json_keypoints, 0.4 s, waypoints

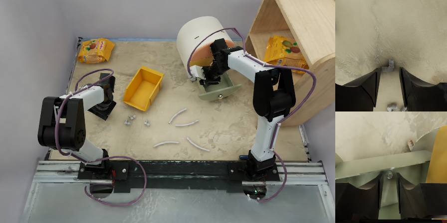R 411 -138 64, 13 45 -89, 94 23 25, 25. L 263 336 20, 19 45 -87, 92 -39 0, 40. Camera -168 31 879, 46 1 -89, 1 -100 -1
{"right": {"points": [396.1, -191.6, 170.3, 390.0, -143.2, 58.4, 432.2, -132.7, 69.7]}, "left": {"points": [240.9, 281.9, 125.4, 291.2, 323.8, 20.4, 235.7, 347.4, 20.6]}}

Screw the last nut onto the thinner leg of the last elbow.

{"right": {"points": [394.8, -191.2, 169.5, 400.4, -140.8, 60.2, 419.2, -136.2, 65.1]}, "left": {"points": [239.9, 281.9, 124.1, 270.9, 330.9, 18.6, 252.5, 338.8, 18.7]}}
